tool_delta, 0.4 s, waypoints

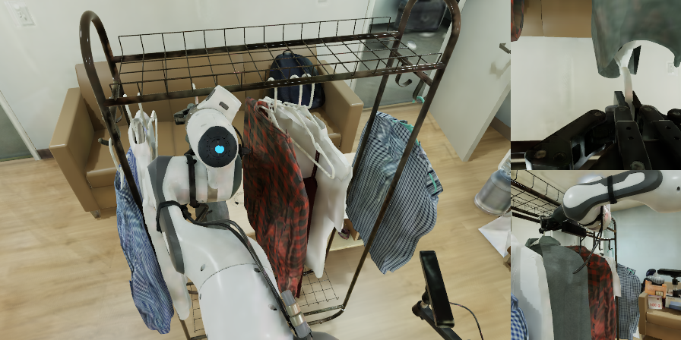R -155 485 743, -26 36 90, -96 0 -28, 7. Camera 1426, 0 69 72, 100 0 0

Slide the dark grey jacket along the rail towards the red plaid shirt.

R499437495496499498494
